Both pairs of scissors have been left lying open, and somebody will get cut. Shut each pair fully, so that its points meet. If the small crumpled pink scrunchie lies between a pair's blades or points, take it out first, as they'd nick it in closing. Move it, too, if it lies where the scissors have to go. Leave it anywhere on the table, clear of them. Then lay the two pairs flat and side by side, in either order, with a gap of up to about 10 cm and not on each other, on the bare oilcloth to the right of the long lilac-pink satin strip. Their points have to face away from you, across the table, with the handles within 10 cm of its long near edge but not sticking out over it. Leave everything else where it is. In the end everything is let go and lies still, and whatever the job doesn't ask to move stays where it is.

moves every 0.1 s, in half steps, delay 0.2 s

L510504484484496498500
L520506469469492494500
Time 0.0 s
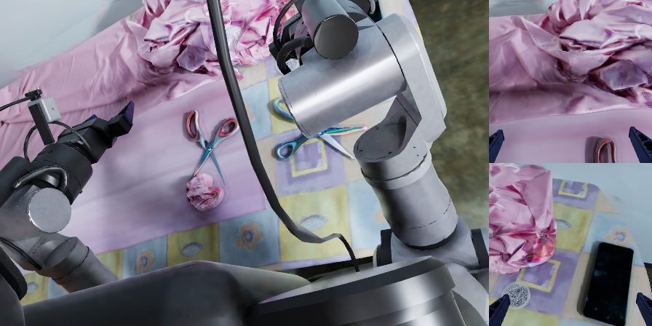C562 R466628336469559575592498540104e502623238 L359628310490558581599499513104e377624205

L528500472469488494500e462484562
L524504472469484494500e458480558
L522508469469482496500
L522510471473478494500
L512524454465472497500e288326556
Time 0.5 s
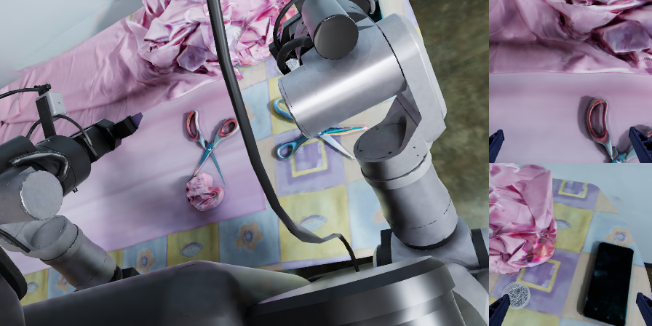C562 R466628336469559575592498540104e502623238 L365630303487577562597496525104e365616218

L508532444461466493500e352332569
L500532443463460493500e409358567
L500524454467460495500e458398558
L508518471477468495500
L514518474482470490500
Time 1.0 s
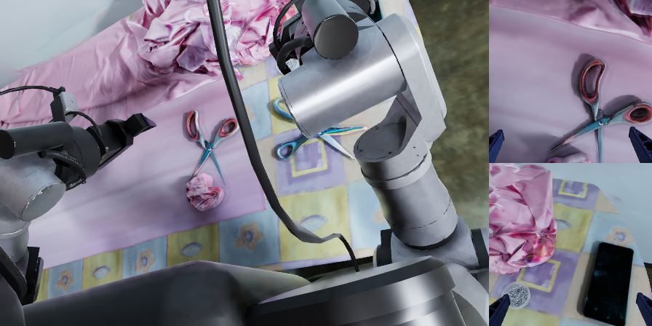C562 R466628336469559575592498540104e502623238 L370636292482592535586498551104e336591229

L516520471484468488500
L516520473484466488500e501482518
L517520475486466490500e502486514
L513520476488466490500
L516520473490466489500
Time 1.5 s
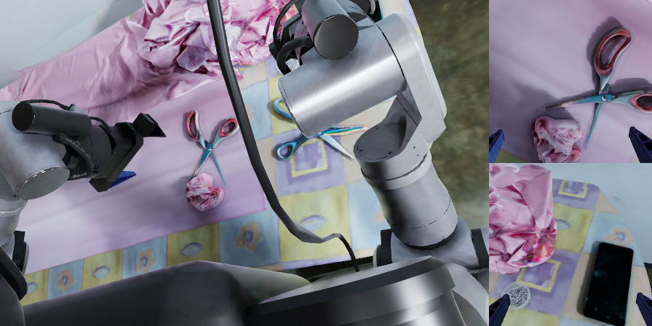C562 R466628336469559575592498540104e502623238 L375641285484597516567499574104e336585235

L518522473490464489500
L518524473492466489500e491490493
L516524473494464489500e484482490
L511522476495464491500
L517522475497464490500
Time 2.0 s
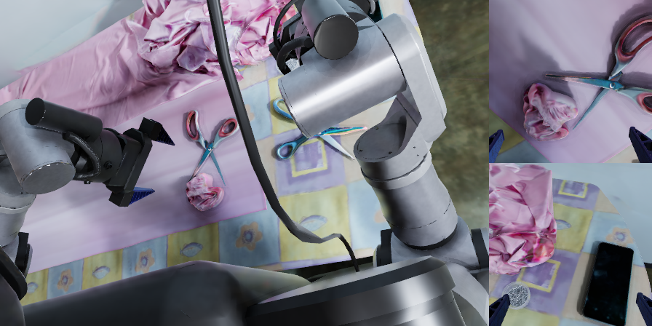C562 R466628336469559575592498540104e502623238 L379646279490599505542499591104e336586235

L517524475497462490500
L519522475499464490500e486490486
L510512486499480496500e482470499
L502510488498484500500
L509512489499478496500
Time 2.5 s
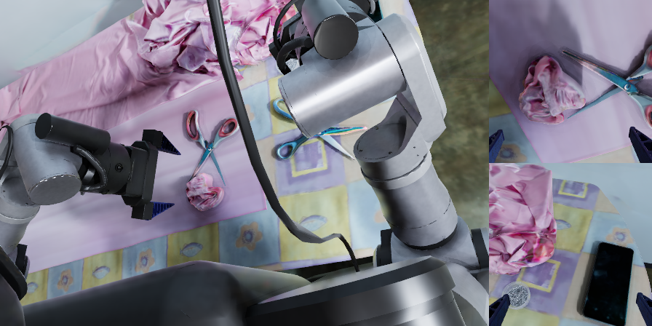C562 R466628336469559575592498540104e502623238 L383652273497600501510500599104e334586231

L510516484499478496500
L505510491500486498500e490484499
L505506493500490498500e490476503
L501506492500488500500
L505508491500488500500
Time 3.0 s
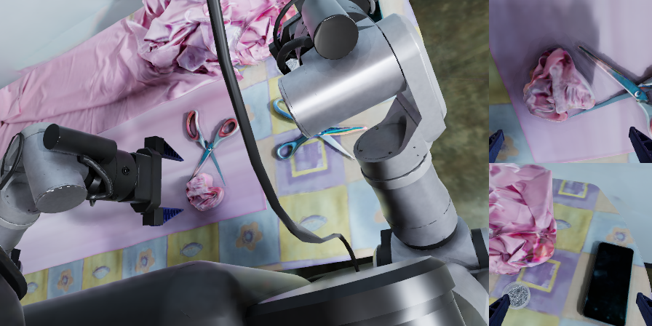C562 R466628336469559575592498540104e502623238 L384654271499600500494500600104e332584230

L503510492500488500500
L505510489500486498500
L507508491500490498500e496492499
L503504495e496488503
hold
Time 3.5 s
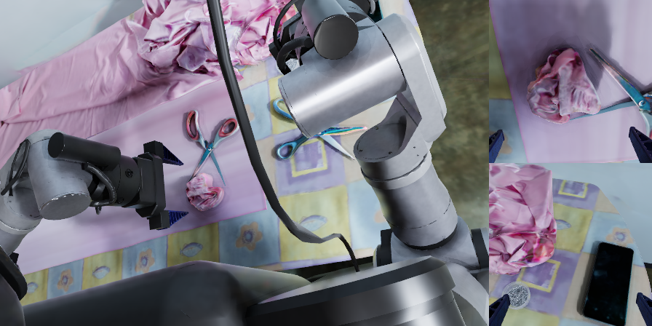C562 R466628336469559575592498540104e502623238 L386656269501600500483500598104e332584229

hold
hold
L500504498500494500492
L499508496500490500492
L499512494500490500495
L499512494500490500500
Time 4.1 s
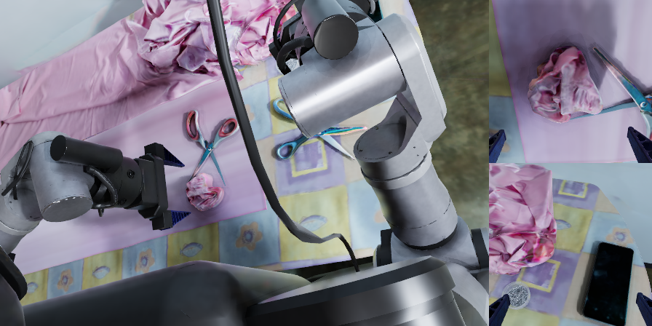C562 R466628336469559575592498540104e502623238 L386657269500600500479500598097e331583229

L499512494500490500500
L499514494500490500500
L501512494500492500500
L501512494e500498502
L503512495500496500500e500498502
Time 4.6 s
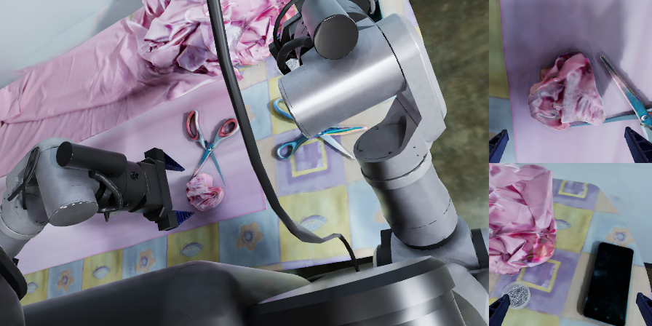C562 R466628336469559575592498540104e502623238 L385659268500600500471499596096e331584227

L498512498
L498512500500496500500
L498514500
L500516498498496500500
L502514498
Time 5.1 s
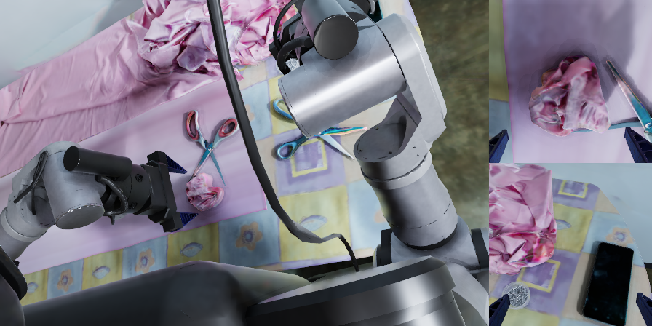C562 R466628336469559575592498540104e502623238 L385662267500600501468499595096e331584227

L502514498500496500500
L500510498
L499512496
L500514500
L500516498
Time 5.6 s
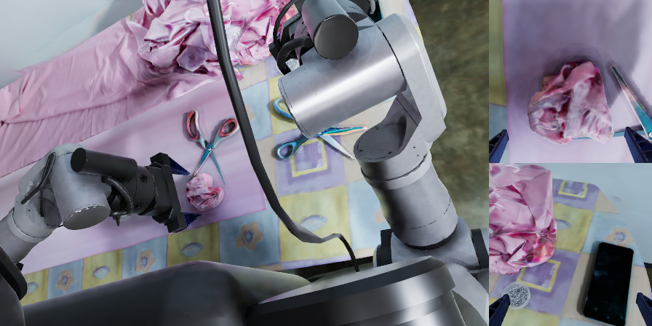C562 R466628336469559575592498540104e502623238 L385665267500600501465499594096e332586226

L502514500
L502514498
L502514500
L500516498
L500514498
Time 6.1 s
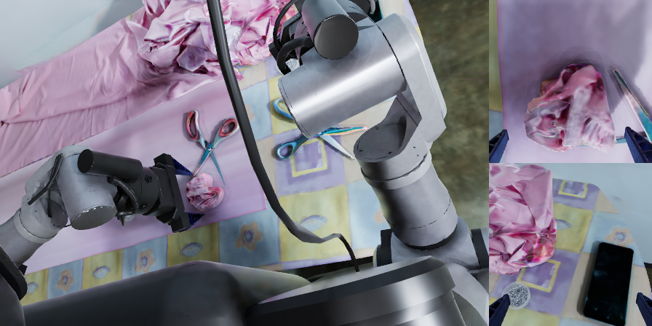C562 R466628336469559575592498540104e502623238 L385668267500600500465499594096e332587226

L500514498
L502514500
L502514500
L500514498
L500516498
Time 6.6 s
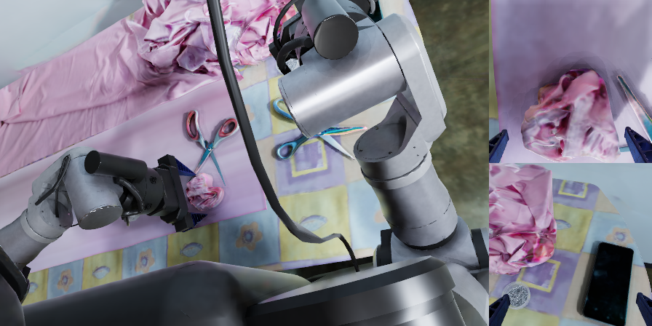C562 R466628336469559575592498540104e502623238 L385671267500600500465500594096e333589225

L500516498
L502514500
L500514500
L502508498
L500504498
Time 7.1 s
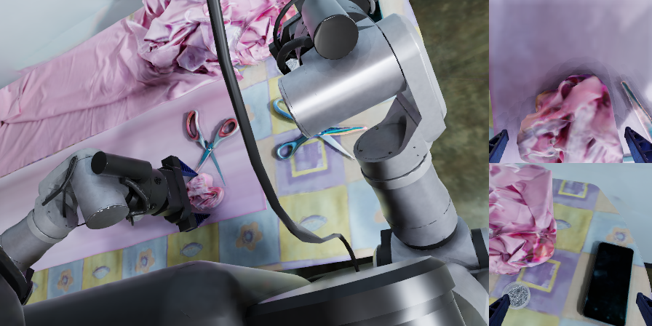C562 R466628336469559575592498540104e502623238 L385674267500600501465499594096e333590225

hold
hold
L502502498500500500460
L502502498500500500460
L502502500500500500460
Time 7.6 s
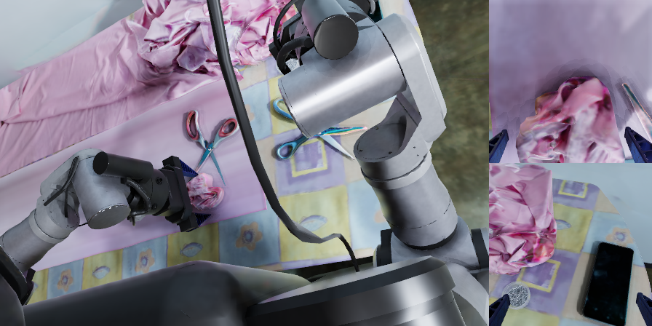C562 R466628336469559575592498540104e502623238 L385675267500600500465499594083e333590225

L502502500500500500460
L500500500500500500460
L498500500500500500460
L500500500
hold
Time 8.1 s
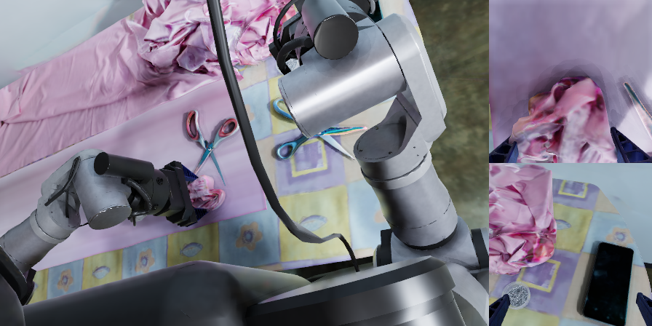C562 R466628336469559575592498540104e502623238 L385675267500600501465499594073e333590225

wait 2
L499472496
L499444492
L496450470
L496472444
L496488432
L496494432
L496498428e484498446
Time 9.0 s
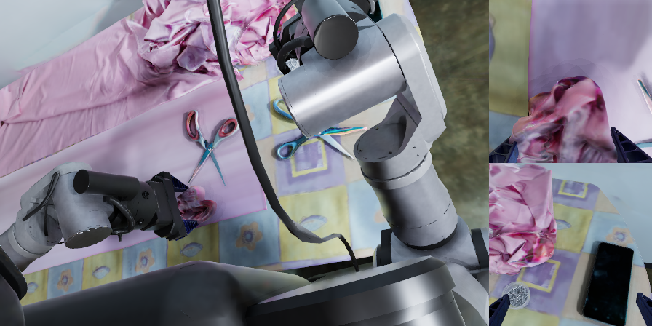C562 R466628336469559575592498540104e502623238 L385666257500600500465499594073e329586219

L496500428e488500445
L500498456
L499508466
L498516468
L496518460496500499490
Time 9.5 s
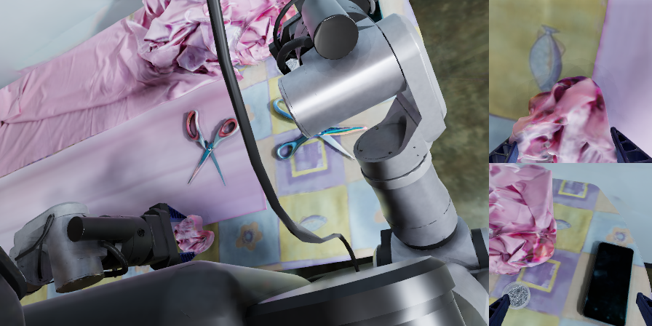C562 R466628336469559575592498540104e502623238 L384666244500600501465499594073e326585210

L498514470
L498516486
L501516494
L500516500
L500514500
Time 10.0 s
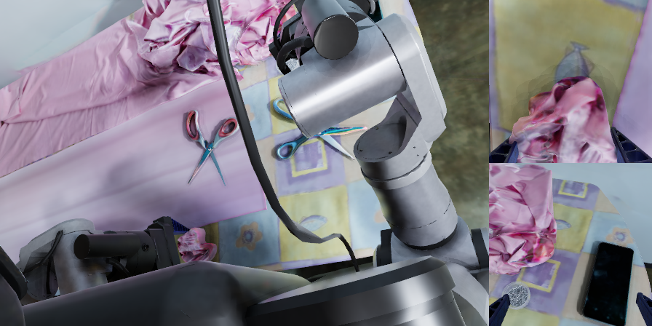C562 R466628336469559575592498540104e502623238 L383671237500600499465501594073e325585205

L500512500
L500512500
L502514500
L500510500e505512493
L502504500
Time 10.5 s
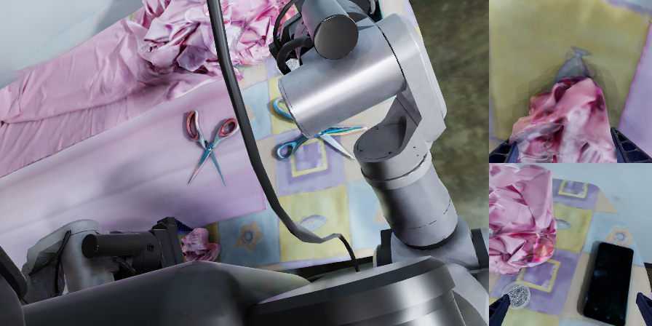C562 R466628336469559575592498540104e502623238 L383674237500600499465501594073e326586204

hold
hold
hold
L500500502500500500525
L500500502500500500525
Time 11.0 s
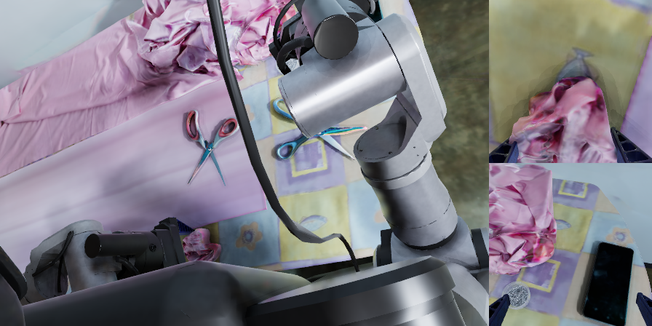C562 R466628336469559575592498540104e502623238 L383675237500600499465501594073e327587203

L500500502502500500520
L500500502502500500505
hold
hold
hold
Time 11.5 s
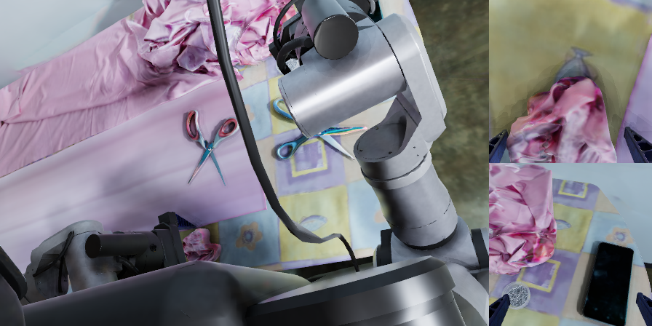C562 R466628336469559575592498540104e502623238 L383675237500600500465500594096e326587204

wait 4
L498470498
L498442498
L501428510500498502500
L502428516
L504452544502484500500
L504478568504470499500
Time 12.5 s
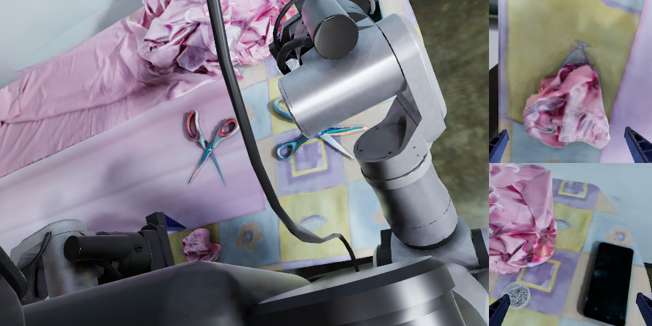C562 R466628336469559575592498540104e502623238 L383664237500600498464501593096e325584206

L504492556502478500500e514522526
L501498552500478502500
L505502564500470500500
L506500554502478500500
L504500554500476500500
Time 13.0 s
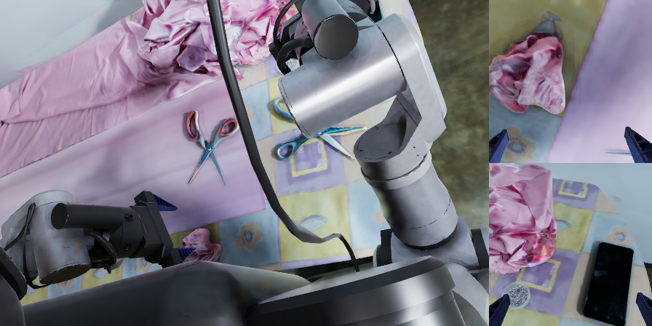C562 R466628336469559575592498540104e502623238 L384660250500600499445500583096e327586213

L505502564500468500500
L504500554502478500500e512496539
L503500552500478500500e512492541
L501502563498470502500
L503502550500478500500
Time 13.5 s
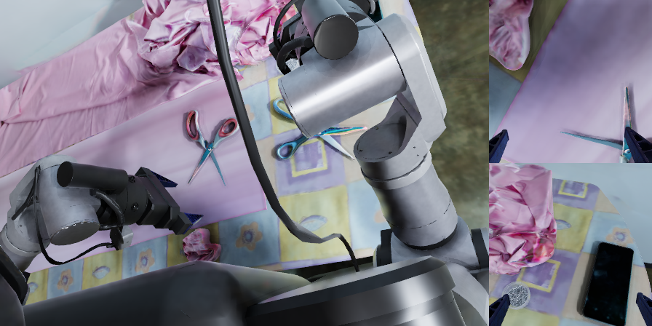C562 R466628336469559575592498540104e502623238 L385660264500600500427500569096e332589222

L505500552500476500500
L505502564500468500500
L505500552500478500500e516490540
L501500550500478502500e516484540
L503500564500470502500
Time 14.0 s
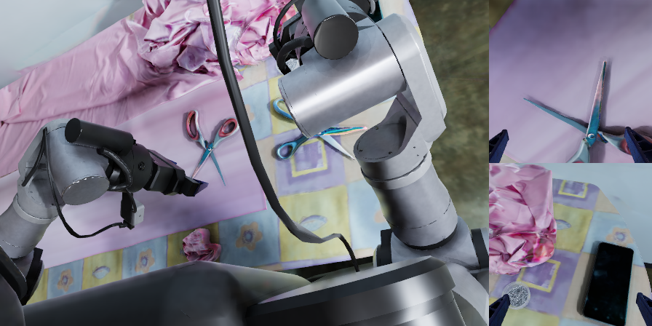C562 R466628336469559575592498540104e502623238 L387660279500600500412500548096e338591232

L505500552500478500500
L503504552500478500500
L504508560500472500500
L506504558500476500500
L502508546500484500500e523490531
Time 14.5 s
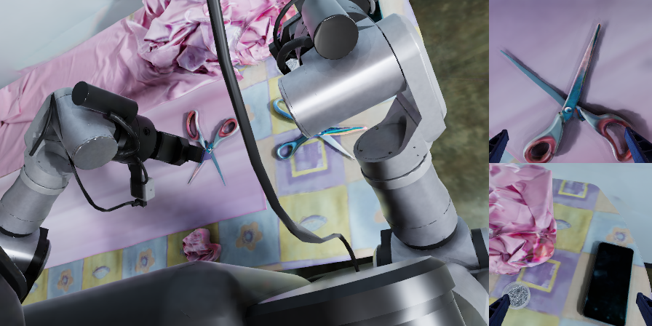C562 R466628336469559575592498540104e502623238 L387661293500600500404500526096e343590241

L504512540500488500500e520490525
L502514530500492500500
L504512526500494500500
L501510520500494500500
L504508518
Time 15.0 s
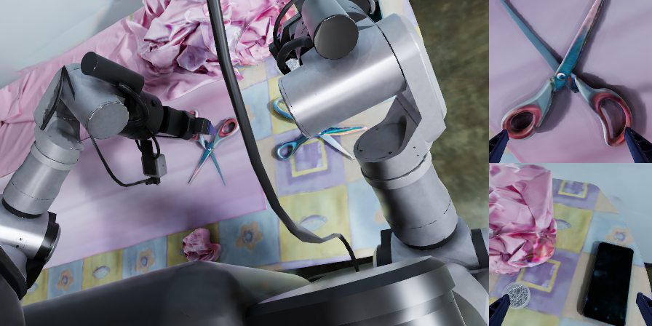C562 R466628336469559575592498540104e502623238 L388664301500600500401500516096e349589246

L502506514500496500500
L504504514
L502504512500496500500
L504504512
L504504512
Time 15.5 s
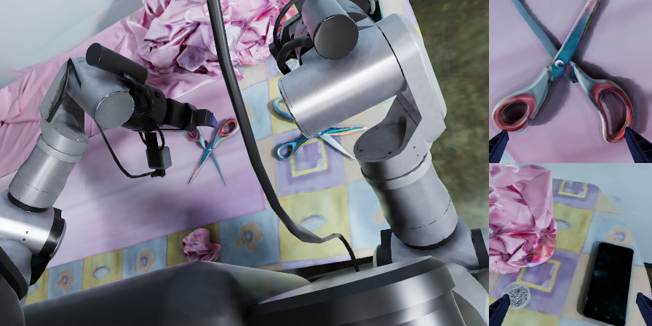C562 R466628336469559575592498540104e502623238 L388666305500600500401500512096e352589248

L503502508
hold
hold
hold
R492504489485502494500
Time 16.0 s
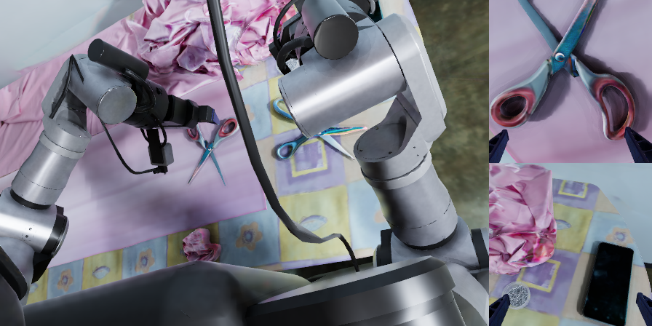C562 R466628336469559575592498540104e502623240 L388666307500600500401500512096e353589249

R483506476470502486500
R472502476468504486500e496474598
R474506475470508486500e584438625
R476514475470512486500
R486520474469516482500e617348655
R488522471467522482500e555360630
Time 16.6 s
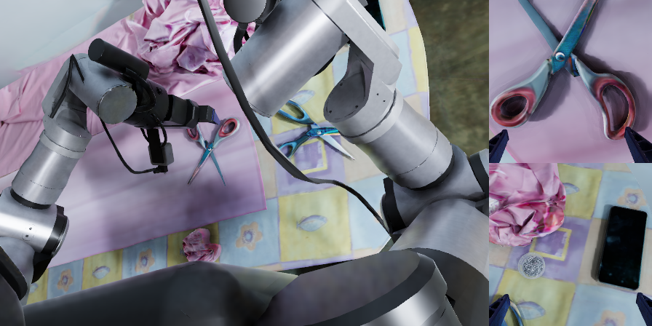C562 R461630330478578559594501535104e507615259 L388666307500600500401500512096e353589249

R492522475469526484500e503388596
R487518480476526489500
R485520478477528495500
R483520478479530497500
R483520480481532497500e469468527
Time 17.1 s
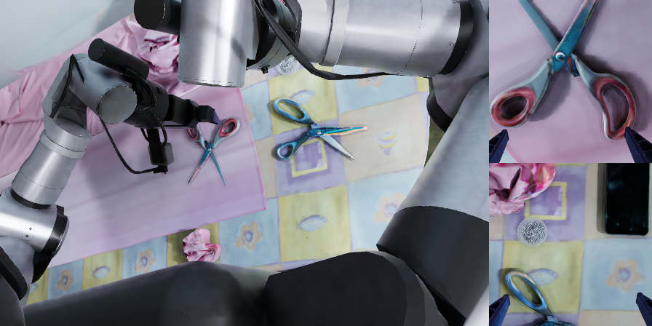C562 R456636322497593536599499511104e515589285 L388666307500600500401500512096e353589249

R483520480482532499500
R483520482484532500500
R485522478484534502500
R485520480486536504500
R487520482488536504500e489490508
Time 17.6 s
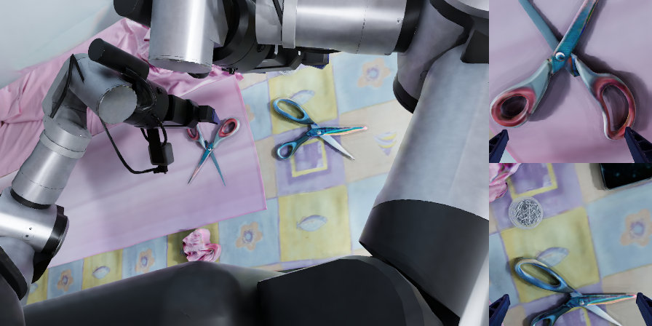C562 R452640317505597522599499484104e508585290 L388666307500600500401500512096e353589249

R485520482490536503500e491486507
R490520485492536503500
R488520484490536503500
R485520482490536503500
R488520484493536505500e503492504
